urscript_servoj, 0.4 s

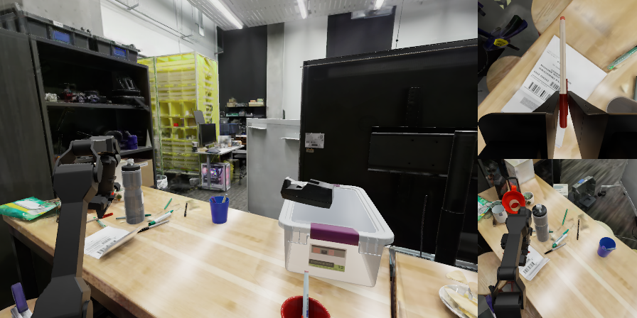R joints 50 127 122 -82 -11 -84, 258 357 107, -12 16 -98, 72 70 3, 8. Camera -113 -427 442, 83 52 -19, 53 -85 0
servoj([0.8734, 2.2151, 2.1237, -1.4303, -0.1935, -1.4653])
rq_move(231)

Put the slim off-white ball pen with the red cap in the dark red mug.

servoj([0.6665, 2.0901, 1.9762, -1.2841, -0.1365, -1.6121])
rq_move(255)
